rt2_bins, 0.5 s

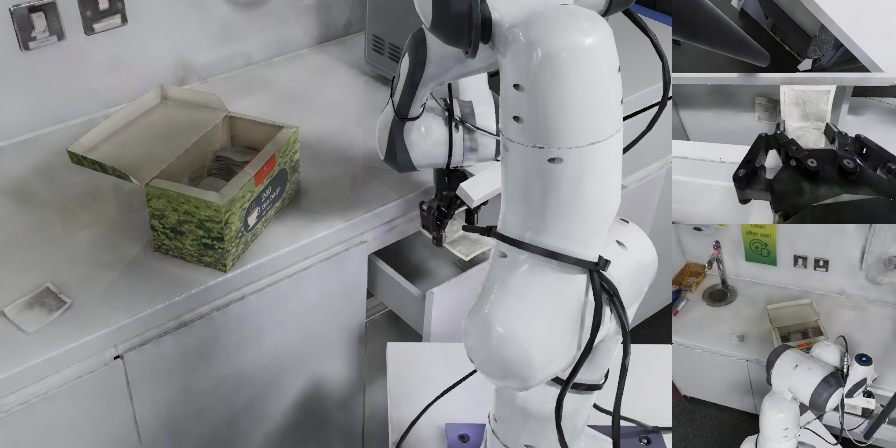R 469 45 -55, 6 -8 -99, -61 79 -10, 67. Camera -651 217 784, 81 2 -59, 3 -100 0

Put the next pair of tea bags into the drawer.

0 137 128 80 136 119 129 175
